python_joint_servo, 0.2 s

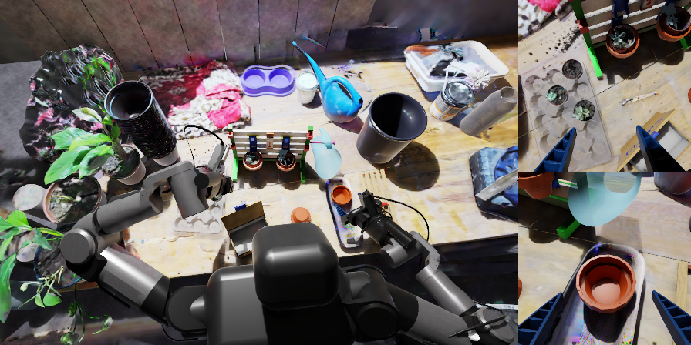R joints 46 -69 -16 -134 -56 14 -88, 323 -324 71, 76 30 -58, 36 -93 0, 96. L joints -86 76 -44 -127 92 86 39, 374 135 268, 43 -18 -88, -40 -92 -1, 60. Camera 19 30 1137, 39 -2 -92, -9 -100 -2
right.servo_j([0.810, -1.198, -0.278, -2.331, -0.975, 0.251, -1.527])
right.gripper.move(0.096)
left.servo_j([-1.506, 1.327, -0.761, -2.211, 1.597, 1.506, 0.675])
left.gripper.move(0.060)

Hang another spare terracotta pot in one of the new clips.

right.servo_j([0.661, -1.152, -0.186, -2.292, -0.917, 0.328, -1.509])
right.gripper.move(0.097)
